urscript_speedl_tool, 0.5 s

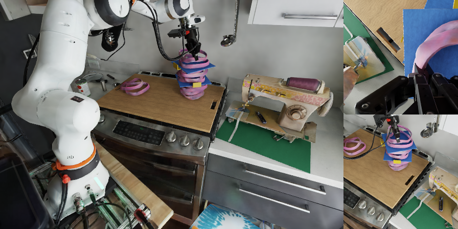R 129 330 989, 27 96 -10, -42 21 88, 7. Camera 646, -1 59 81, 100 2 0

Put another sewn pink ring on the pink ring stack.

speedl(in_tool([0.004, 0.002, 0.010, 0.00, 0.00, 0.00]), a=5)
rq_move(255)
